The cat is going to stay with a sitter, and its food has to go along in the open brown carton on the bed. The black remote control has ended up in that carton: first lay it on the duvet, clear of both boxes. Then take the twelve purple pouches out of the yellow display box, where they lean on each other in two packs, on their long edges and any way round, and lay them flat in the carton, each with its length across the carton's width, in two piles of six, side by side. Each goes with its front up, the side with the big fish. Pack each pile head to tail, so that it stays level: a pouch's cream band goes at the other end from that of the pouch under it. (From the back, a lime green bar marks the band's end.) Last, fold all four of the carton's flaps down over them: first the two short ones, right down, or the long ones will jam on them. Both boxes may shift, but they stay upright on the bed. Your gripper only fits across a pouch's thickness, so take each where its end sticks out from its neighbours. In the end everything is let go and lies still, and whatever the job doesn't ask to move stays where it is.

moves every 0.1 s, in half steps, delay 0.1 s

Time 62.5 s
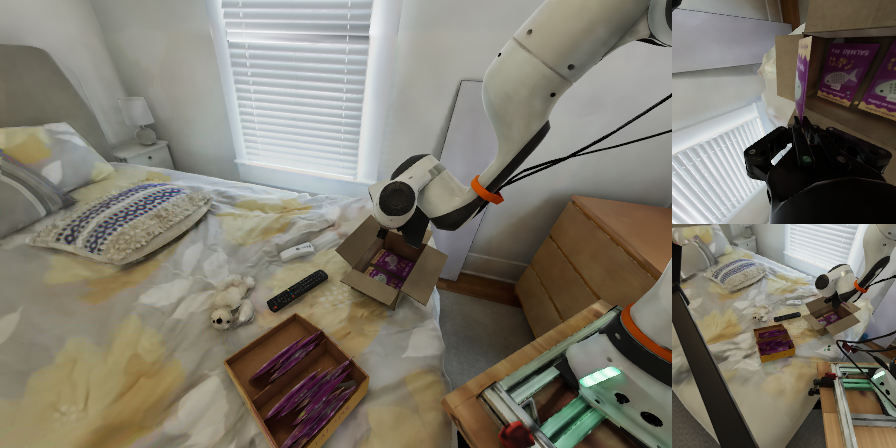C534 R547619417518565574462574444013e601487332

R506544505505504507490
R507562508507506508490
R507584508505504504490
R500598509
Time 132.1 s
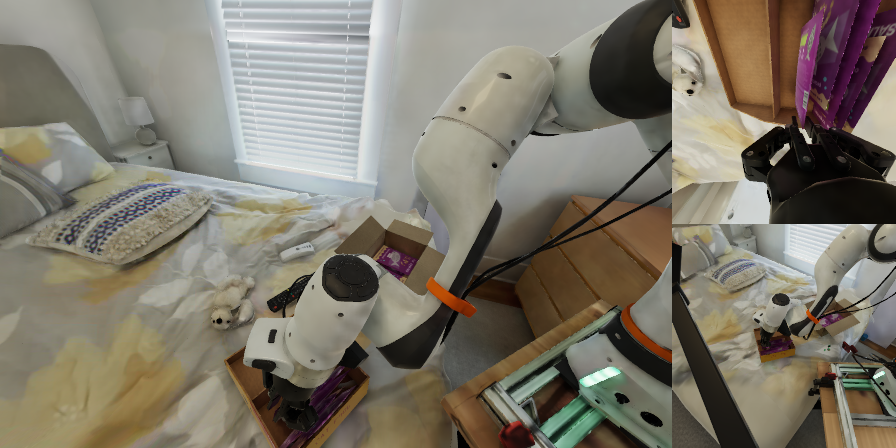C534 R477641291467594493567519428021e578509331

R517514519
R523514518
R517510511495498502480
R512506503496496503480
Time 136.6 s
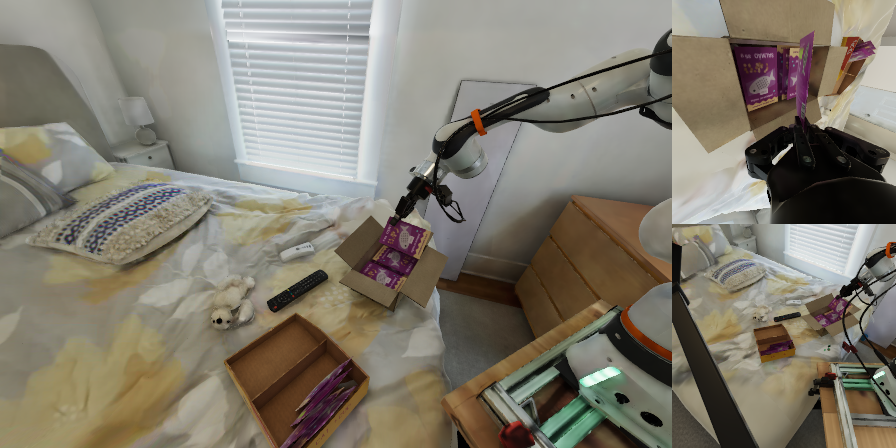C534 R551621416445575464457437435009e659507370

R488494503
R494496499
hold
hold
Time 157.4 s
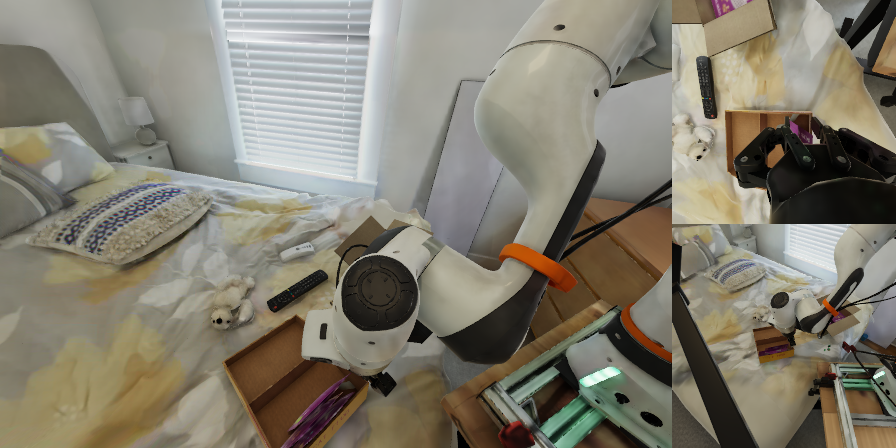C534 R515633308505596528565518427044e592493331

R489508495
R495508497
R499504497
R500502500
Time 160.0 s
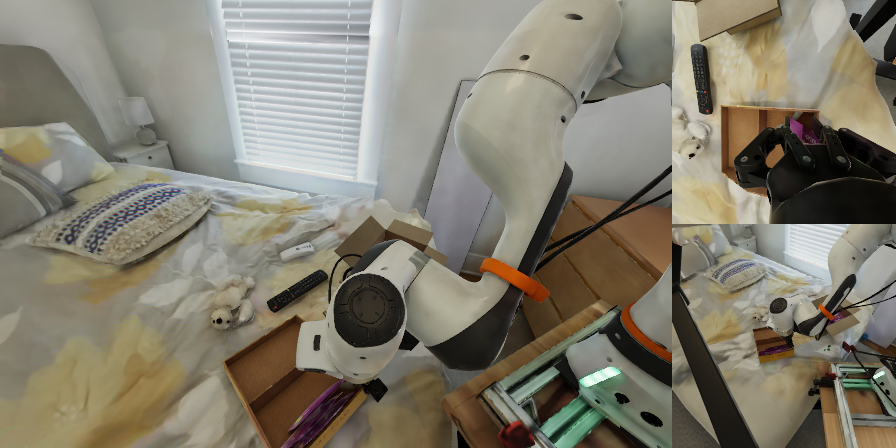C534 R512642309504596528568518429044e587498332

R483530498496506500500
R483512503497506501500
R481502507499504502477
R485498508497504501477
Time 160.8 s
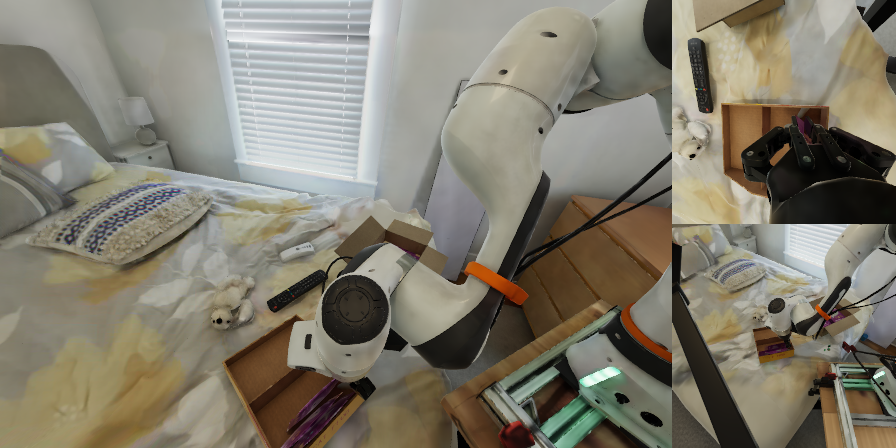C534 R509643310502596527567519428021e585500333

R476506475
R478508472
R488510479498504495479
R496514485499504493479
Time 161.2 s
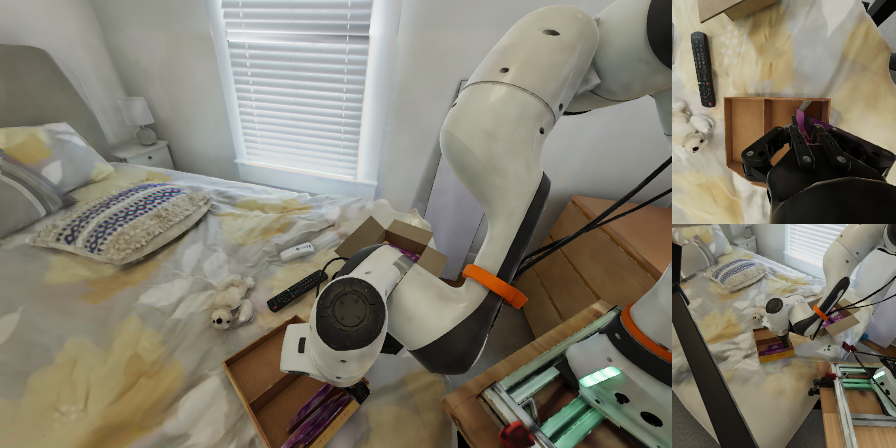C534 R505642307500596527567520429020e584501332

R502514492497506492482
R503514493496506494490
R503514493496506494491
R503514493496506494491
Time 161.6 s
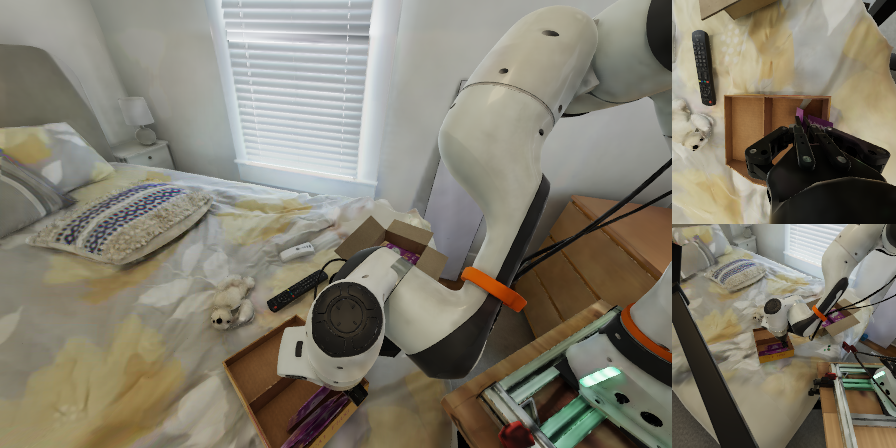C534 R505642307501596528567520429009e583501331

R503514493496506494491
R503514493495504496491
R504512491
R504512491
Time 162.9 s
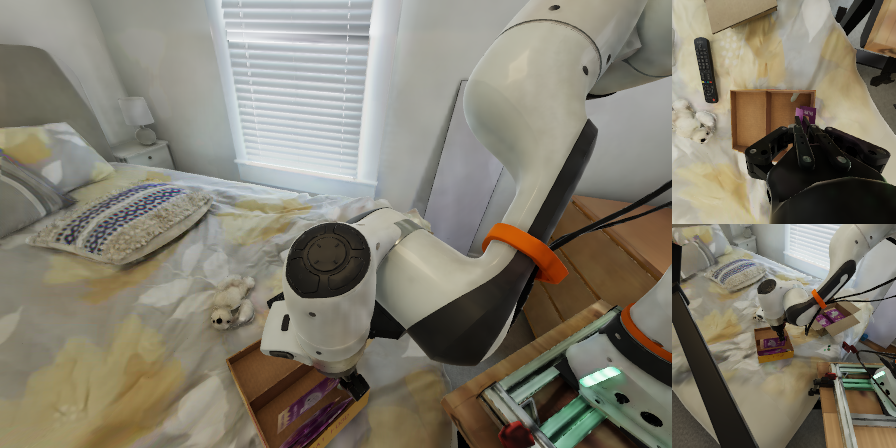C534 R506618300507598519563510423009e594492331

R611414629484546479491
R620456669470564474491
R624486693459578475491
R622500699451584478491
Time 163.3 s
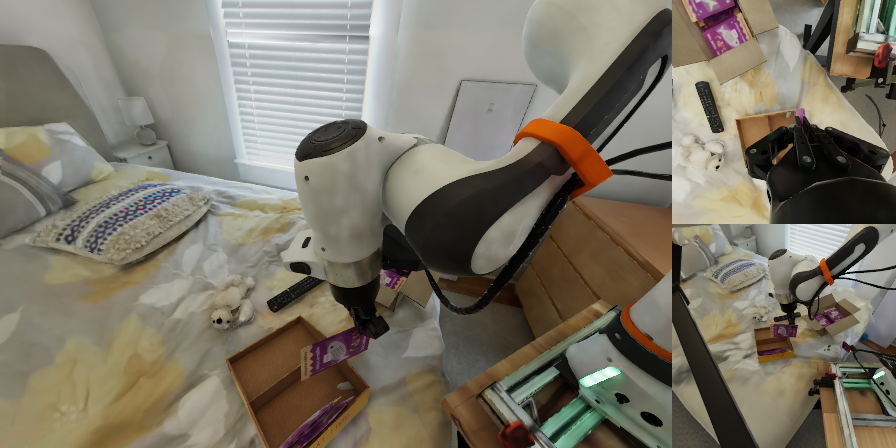C534 R520607319522597500539491408009e608482332

R619504691445586485491
R615504680443586490491
R608504672439586497491
R602502670438586503491
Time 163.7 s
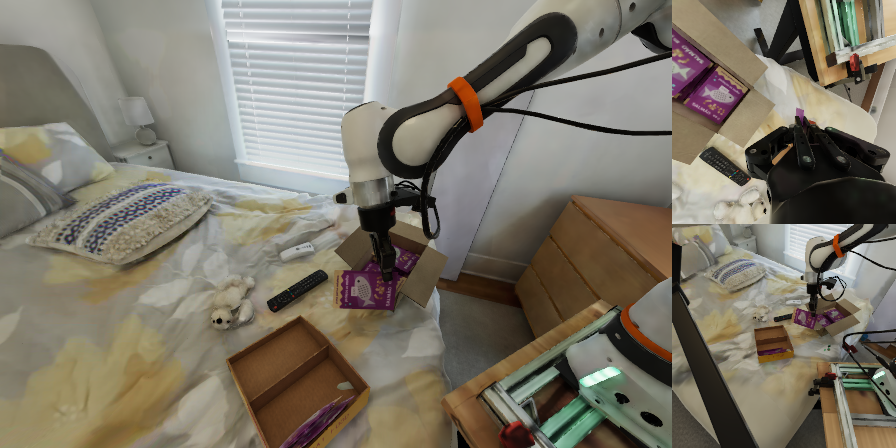C534 R535607345522591465500464407009e619483343

R592508664441582512491e585542590
R583514658444578515491e587554591
R562542621457560515491
R541568584470544512491
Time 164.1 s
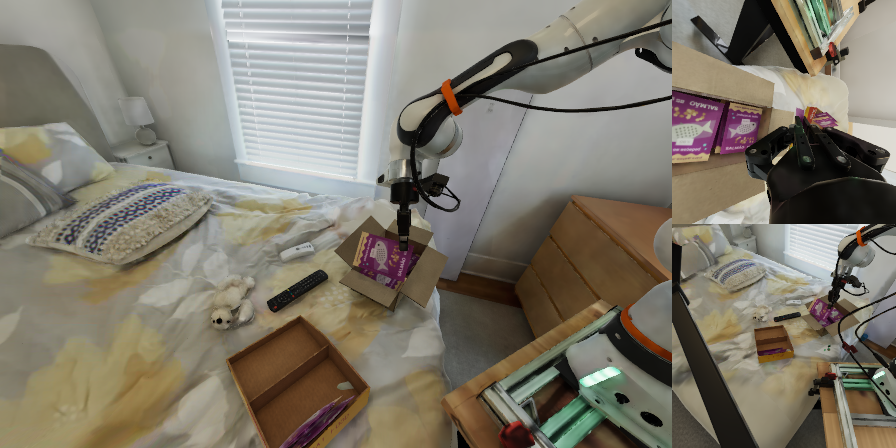C534 R551609373491574433465435433009e633490357

R518570542482524505491
R500562513493512501491
R493538505
R497518507505502498491
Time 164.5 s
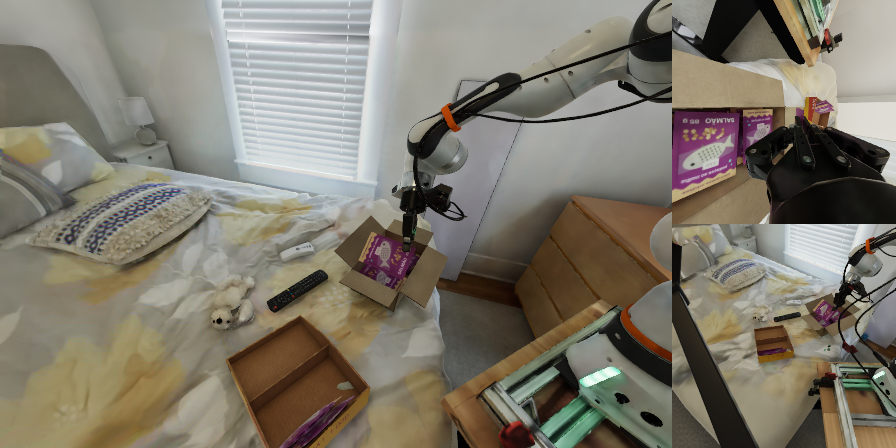C534 R553618377481566427461427444009e638498366

R504506511507502495491
R508502515509502495491
R509504513509502495491
R512504512507502495491
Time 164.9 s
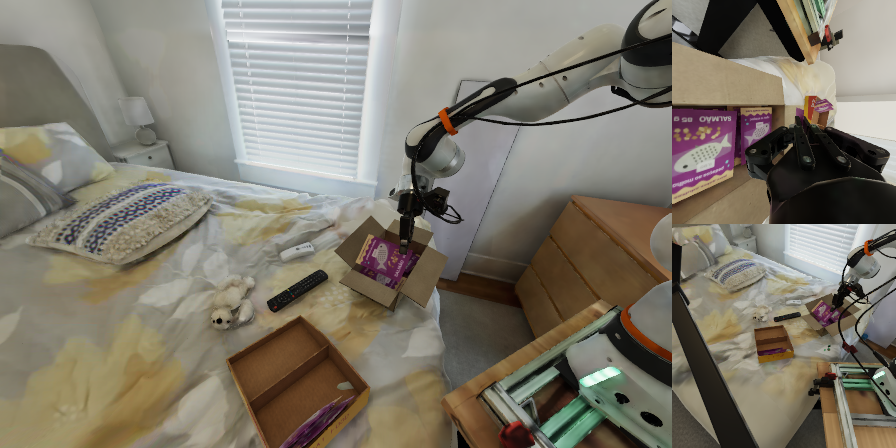C534 R552619377480566427462426444009e637500367

R514504509507500495491
R513502506505500494491
R510500503505500494491
R509498500504500495491
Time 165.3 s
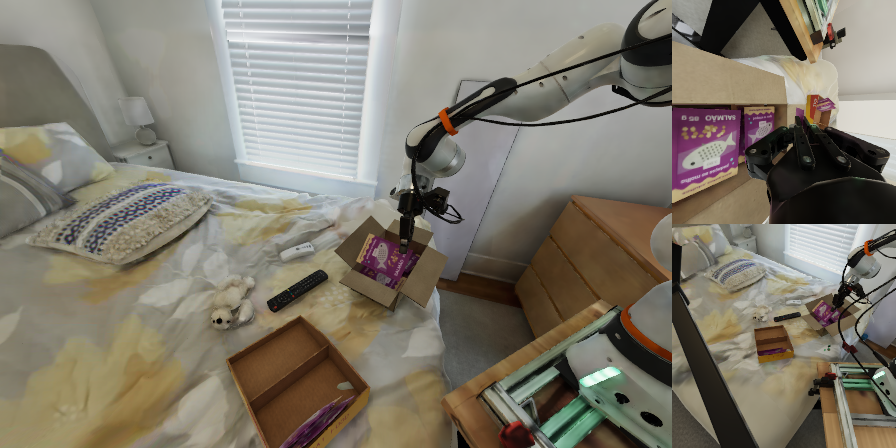C534 R552620379481567428461428443009e637499367

R506500496
R507502495
R505504494
R504504495
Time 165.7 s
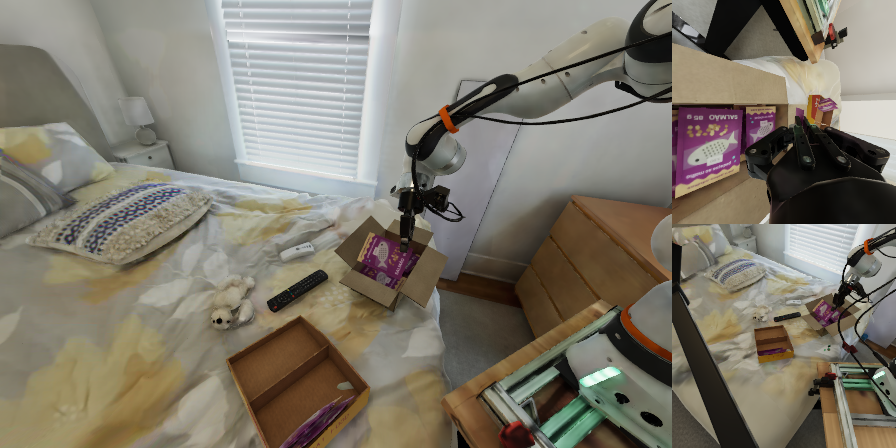C534 R553619379482569430460429442009e636498366

R504504497
hold
hold
hold
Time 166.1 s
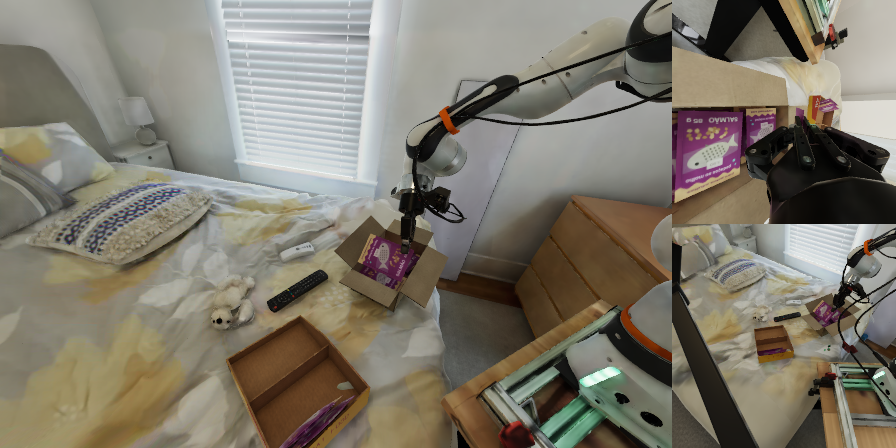C534 R553620378482568429459429442009e636498366

hold
R496516505504498500491
R489534508510496498491
R488566507510496498491
R486592502507496499491
R489592495
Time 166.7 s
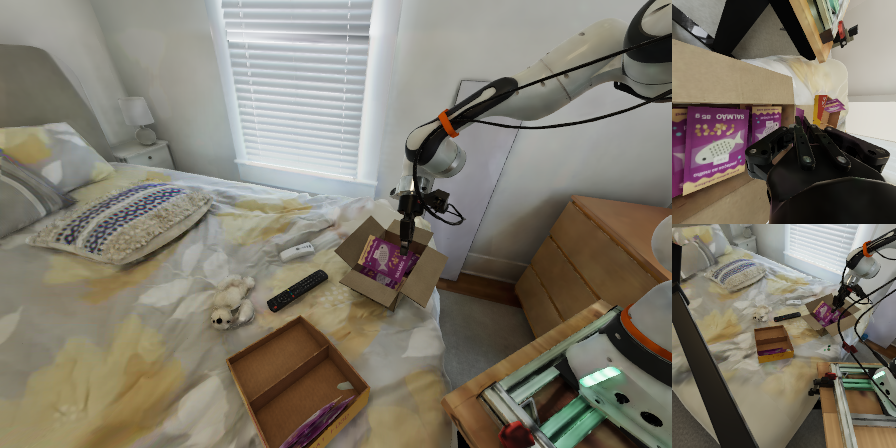C534 R553625380484573434460434437009e635499367

R493582492
R494556495
R492532498
R490516502
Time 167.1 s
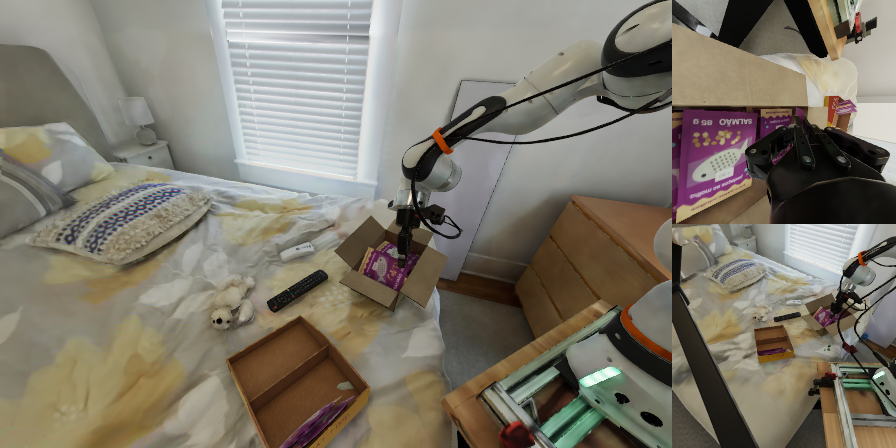C534 R554634379484573434459434437009e634503370

R489508504
R489506504
R489506504
R489506504
R489506504
R493506501499498502535
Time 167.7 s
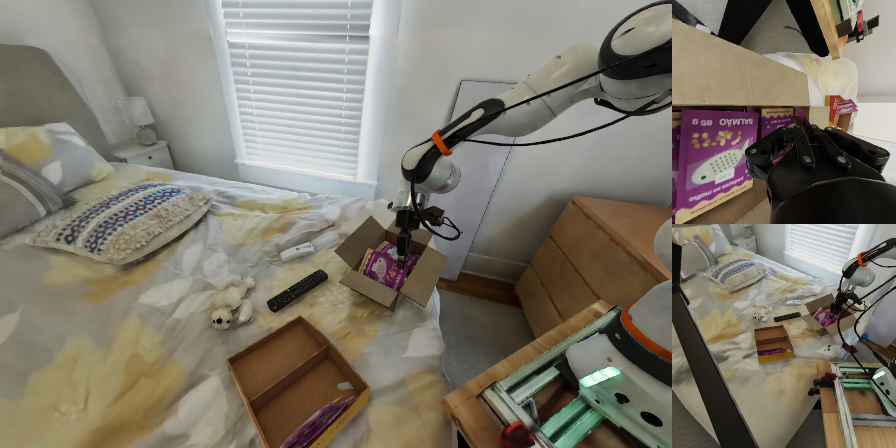C534 R553635379484573434459434437009e634504370

R497504501499498502535
R500502500497498501535
R502500501498500499525
R503498499498500499516
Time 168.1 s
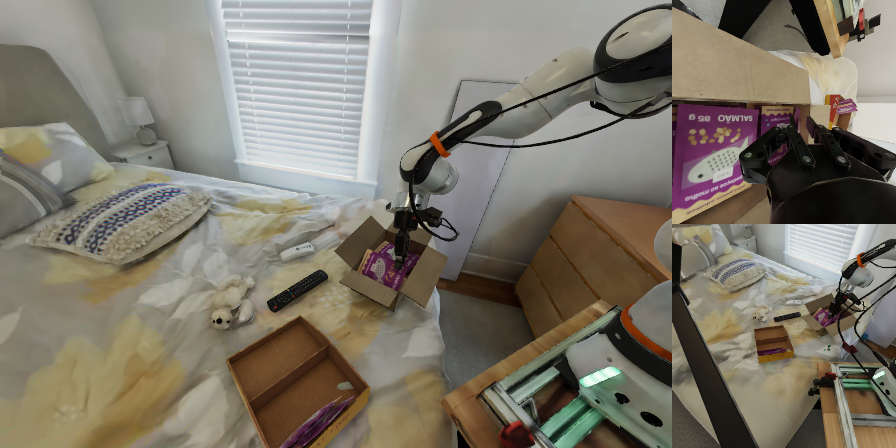C534 R552636379484573433461433437037e633506371

R504496497498500499507
R504496497
R504496497
R504496497
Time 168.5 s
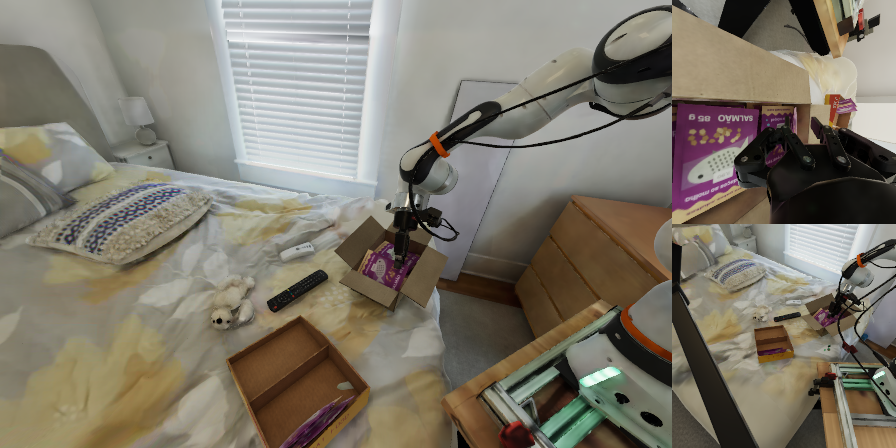C534 R552636379484572433461433437044e633506371

R503498499
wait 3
R509484509
R515470519
R516432521
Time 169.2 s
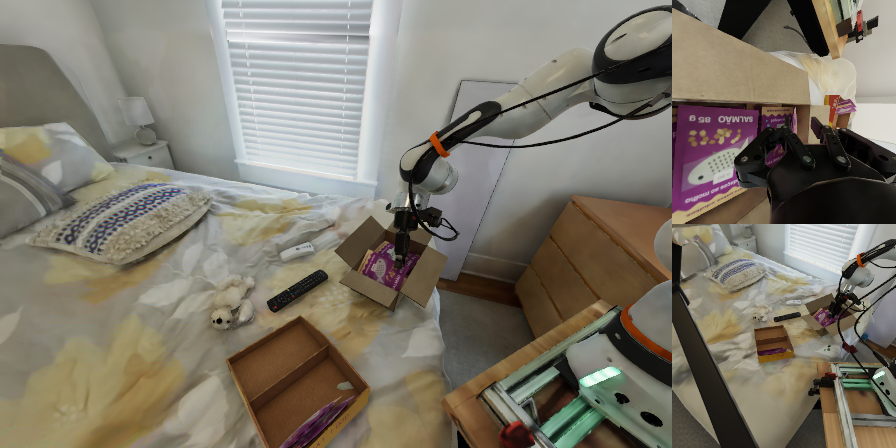C534 R552636379484572432460433438044e634505371

R515398519
R496382489509496500500
R475380459513492500500
R445414402524480501500
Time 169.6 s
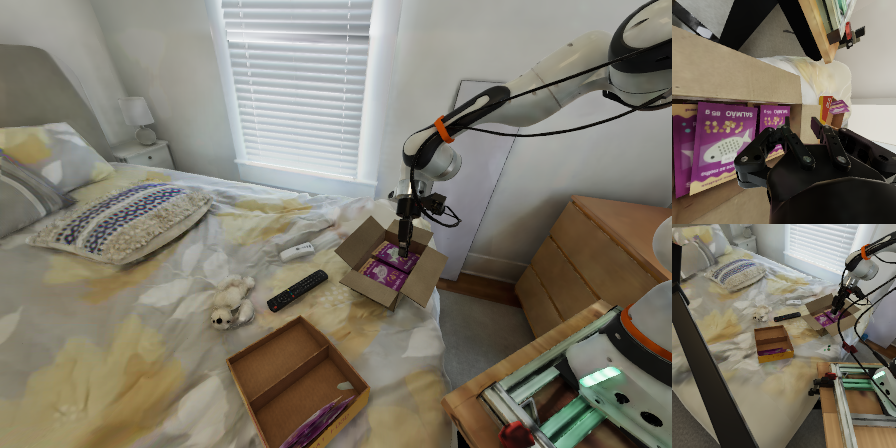C534 R553622382486573433462434435044e634499366

R425450357534472499500
R413484327542466500500
R406504317550462502500
R411510321552460507500
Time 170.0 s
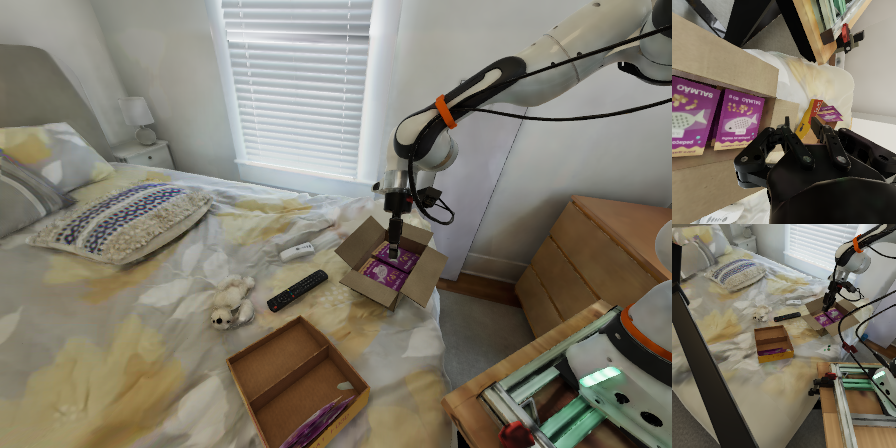C534 R540616364493581441475442423044e628490357

R416512333555460511500
R418510343552458516500
R416510348550458520500
R411510348547456527500e440478413
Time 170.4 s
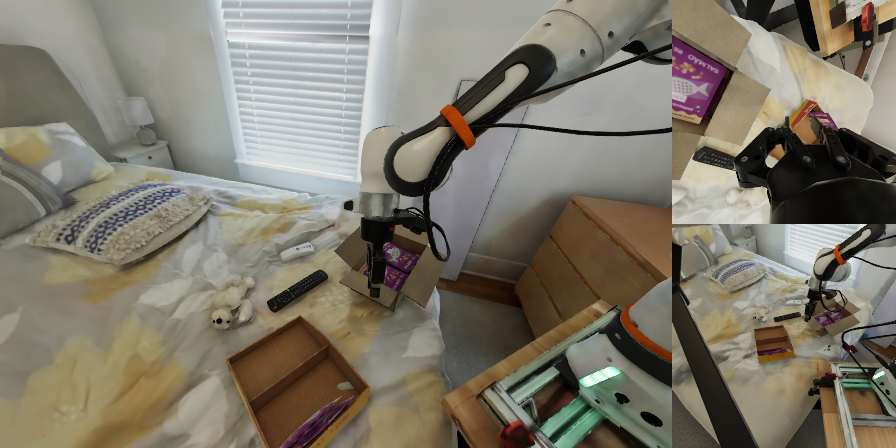C534 R522617334500593464502464407044e615484343

R406508346545456531500
R403508347541454535500
R401508350538452536500
R397506350532452540500
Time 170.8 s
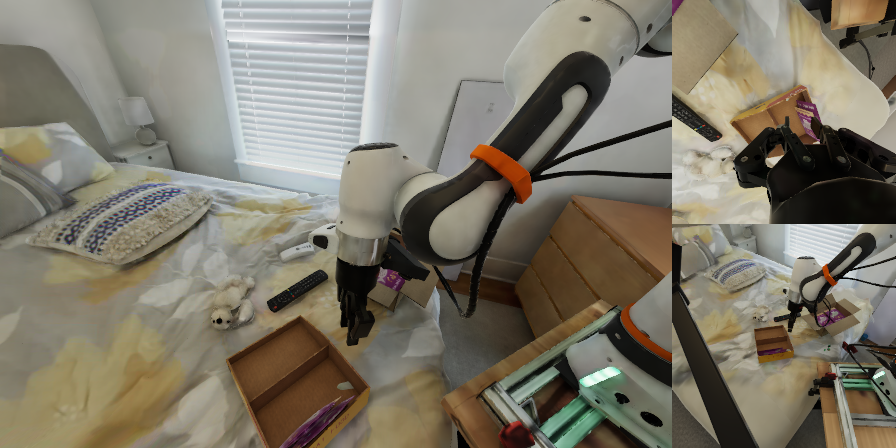C534 R509618311494598480527483405044e606484333

R391504349528450543500
R386512349521450544500
R385522347518450542500
R407556375508460533500
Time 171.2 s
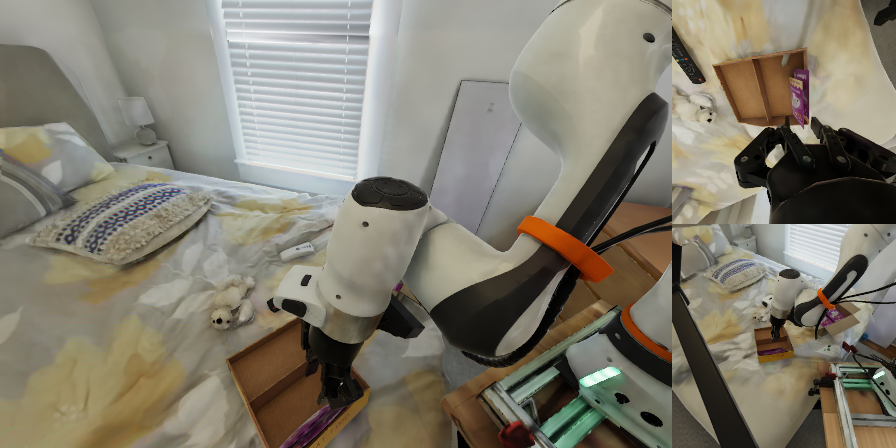C534 R492618286475597494556509418044e595487320

R426586404504470524500
R452592443498484514500
R467584471496492509500
R479556483493498505500
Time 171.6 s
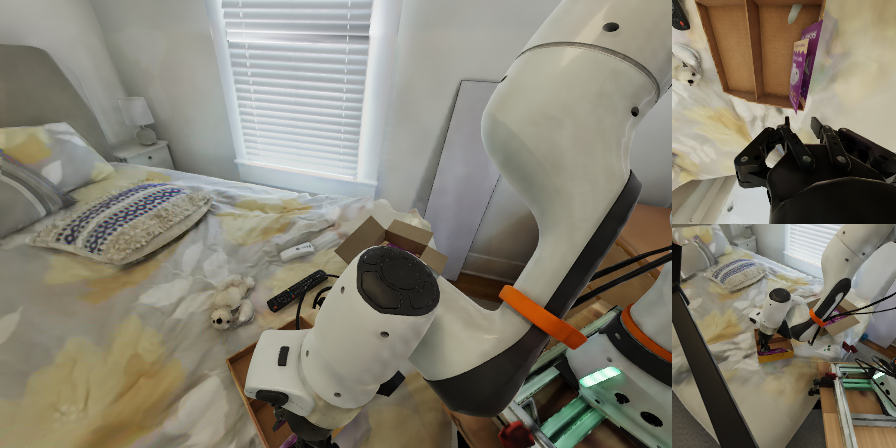C534 R485628275468595495566518427044e585493314

R484528488493500505500
R487510485493500505500
R492502485493502505500
R495500482493502505500
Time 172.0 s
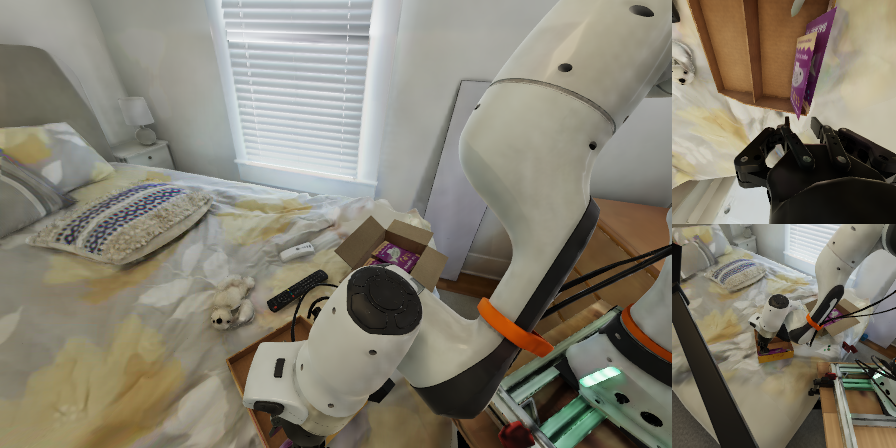C534 R483632276467594494566518427044e582497313

R498502481494502504500
R501504485495500502500
R503506490
R500504496
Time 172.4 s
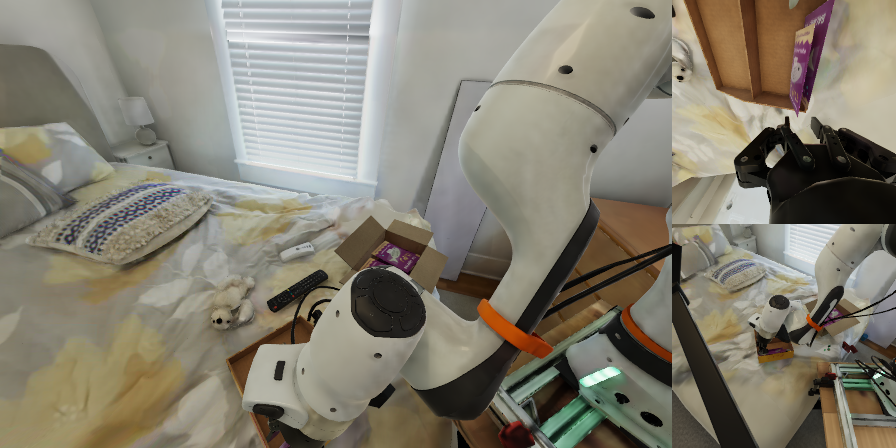C534 R483631274466594493565518426044e582497313

hold
hold
hold
R498498504
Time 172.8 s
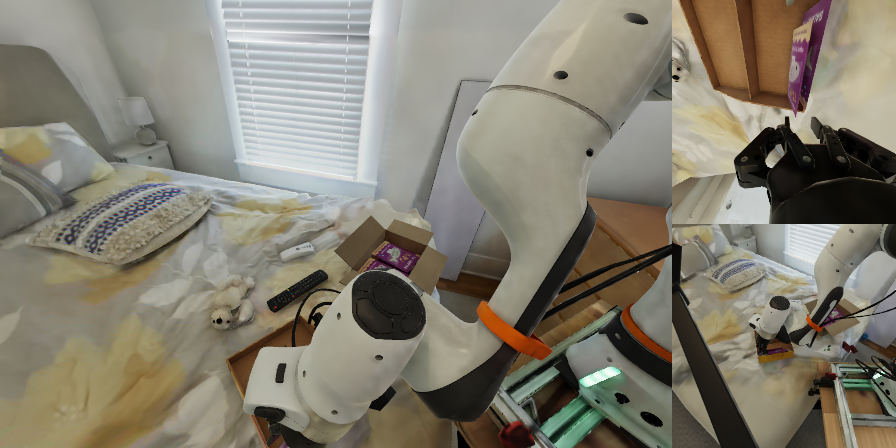C534 R483632273466594492565517426044e581497313

hold
hold
hold
hold
hold
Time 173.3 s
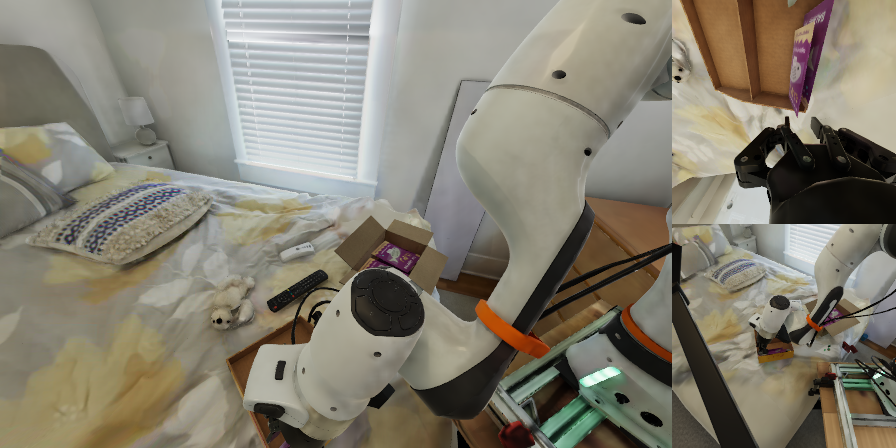C534 R483632274466594492565517426044e581498313

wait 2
R493508497500504500500
R485518499500510500500
R482530500500510500500
R481540502503508499500
R482544500
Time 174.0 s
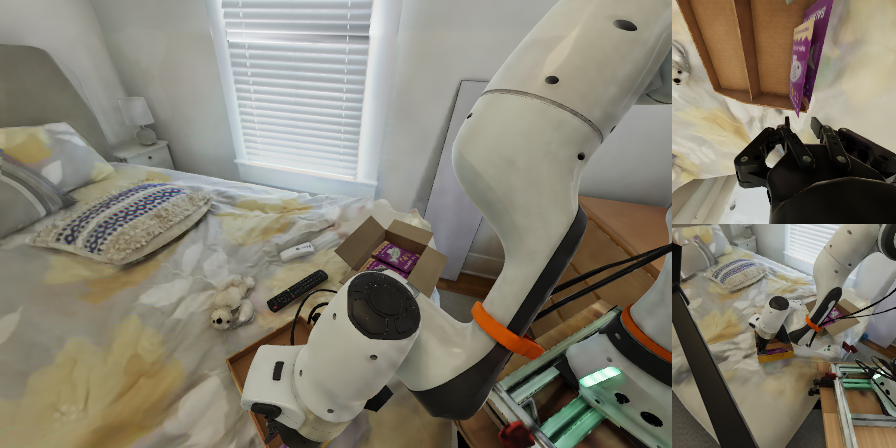C534 R482633274466594492563517424044e580499313

R482544500
R484536501
R486526502
R483516507
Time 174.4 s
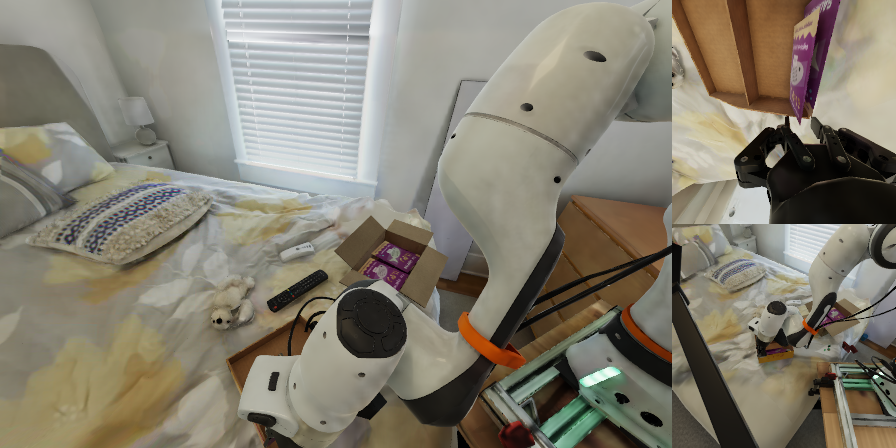C534 R480640274467594493563516424044e577503312

R480510513
R480506515501502503477
R481506515501502503477
R487506514502500501480
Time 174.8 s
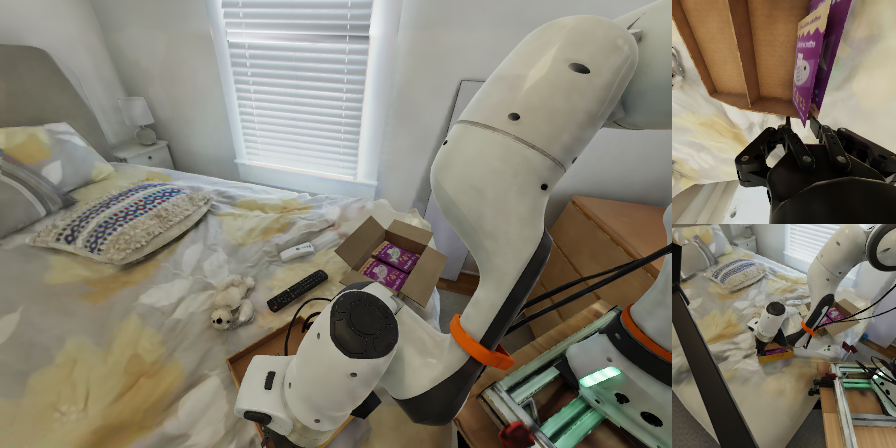C534 R479640275466594493562517423036e576504312

R490506511502500501490
R506506516
R520508523
R525506526
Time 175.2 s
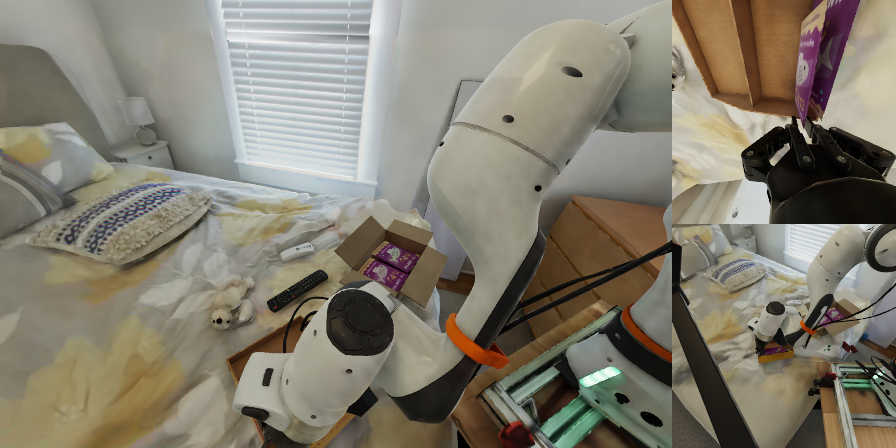C534 R478641277466594493562517423021e575505313

R530506526
R527502518500500500480
R521498512500502500480
R519496511501502498482
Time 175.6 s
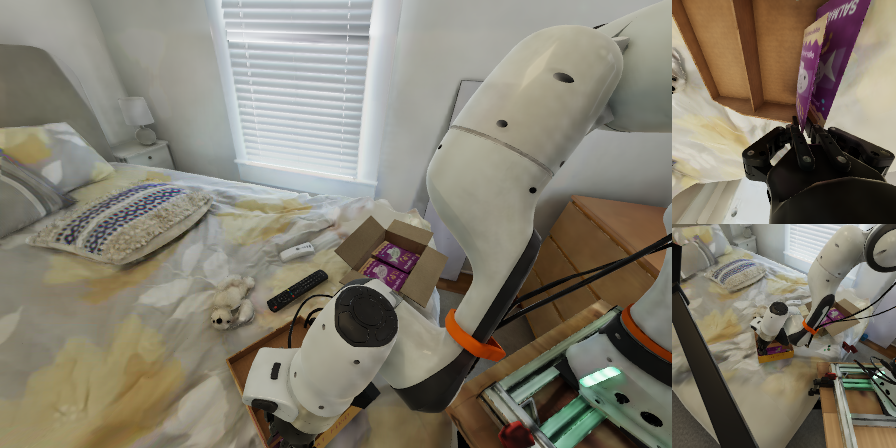C534 R479642278465593493562517424014e575505313

R516496512503502499490
R516496512503502499490
R517496511503502499490
R517496511
R515496510
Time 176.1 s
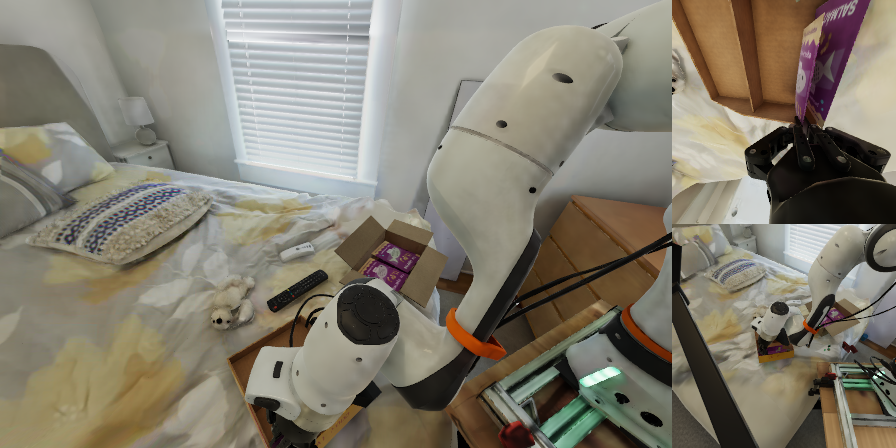C534 R480642279465594493562517424010e576505313

R512494503
R505494498
R504476495
R505460498
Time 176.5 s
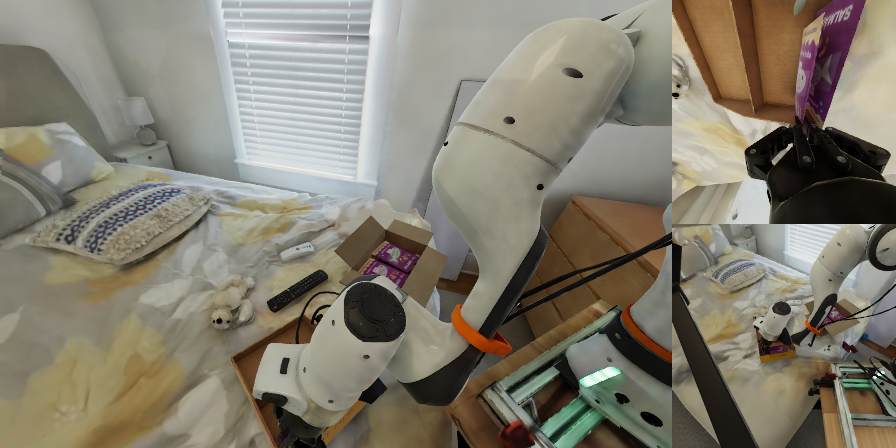C534 R482642280466594494562517423010e577503313

R517414502
R530372503
R541336502
R551316505
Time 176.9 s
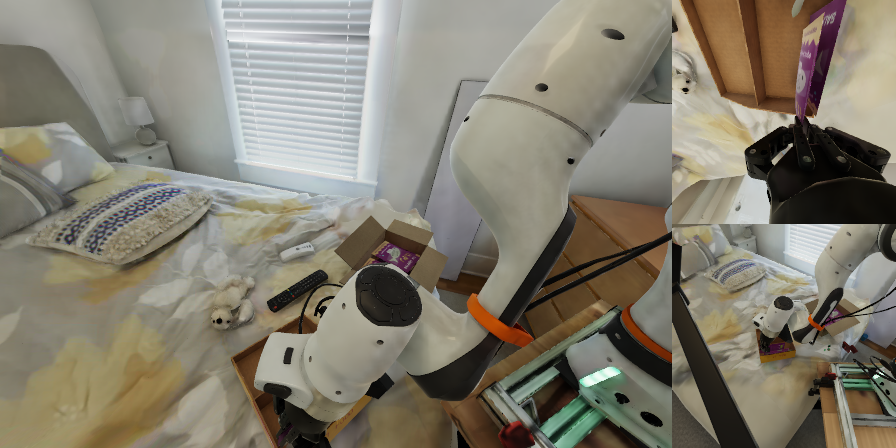C534 R484629279464593493561517422010e585494314

R561340534507508499490
R570370563511518501490
R578424618519534502490
R582462657522548504490
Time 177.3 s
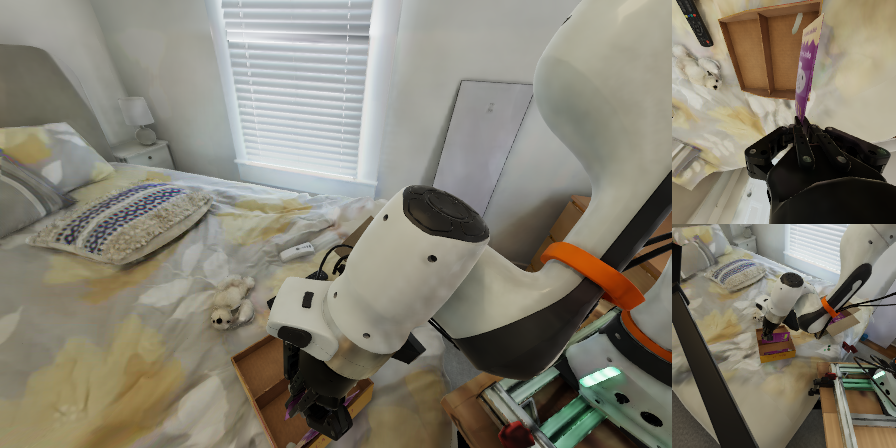C534 R491608286462592499554521419010e601481314

R579484685526558506490
R574492696528562507490
R571494694528564507490
R563492691529566505490
